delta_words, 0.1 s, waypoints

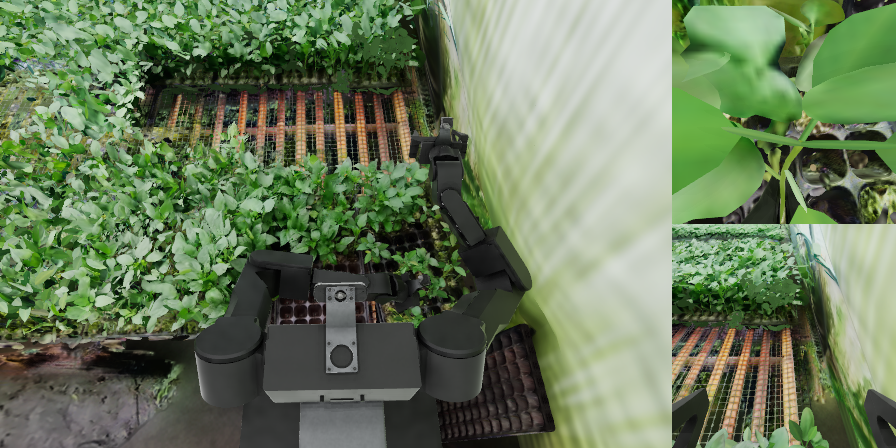R 261 809 794, -1 21 98, 100 -1 1, 99. L 251 1124 451, 82 58 6, 7 1 -100, 3. Camera 1218, -1 85 53, 100 1 0

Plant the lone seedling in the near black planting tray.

R right 1 up 1 tipaway 0 L left 1 up 16 away 12 tipaway 1 close 3
